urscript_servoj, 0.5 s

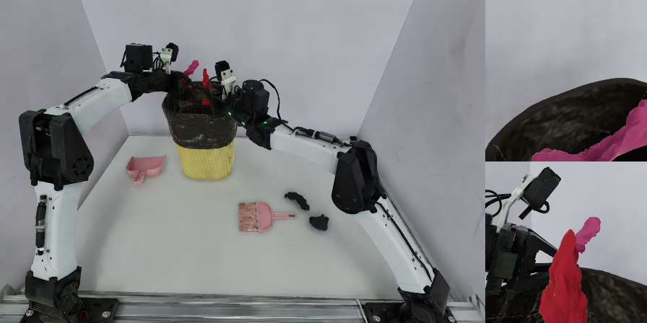R joints 45 143 135 17 1 -3, 511 110 355, 71 69 15, 69 -72 4, 22. L joints -13 125 125 -18 17 -1, 613 210 340, 82 -49 -29, -49 -87 9, 29. Camera -172 11 655, 76 -1 -65, 1 -100 2
servoj([0.7871, 2.4931, 2.3584, 0.2955, 0.0169, -0.0517]) # right
rq_move(196) # right
servoj([-0.2184, 2.1760, 2.1770, -0.3061, 0.3052, -0.0108]) # left
rq_move(178) # left

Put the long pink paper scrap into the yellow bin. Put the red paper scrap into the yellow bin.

servoj([0.7615, 2.5235, 2.4419, 0.3258, 0.0232, -0.0520]) # right
rq_move(54) # right
servoj([-0.2427, 2.2182, 2.2714, -0.2446, 0.3157, 0.0132]) # left
rq_move(36) # left
